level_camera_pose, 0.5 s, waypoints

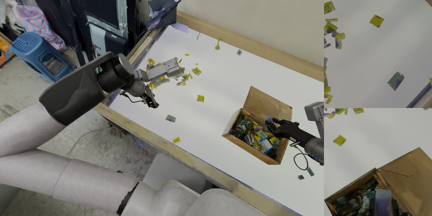R 429 558 153, -21 71 67, 94 -5 34, 23. L -28 575 253, 34 93 12, 34 0 -94, 39. Camera 747, 1 94 35, 100 -1 0
R607639288479571567594495534023 L493644313534593512534500406039

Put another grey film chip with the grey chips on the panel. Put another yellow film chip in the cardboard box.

R637653266480577561594496535000 L493644313534593512534500406000
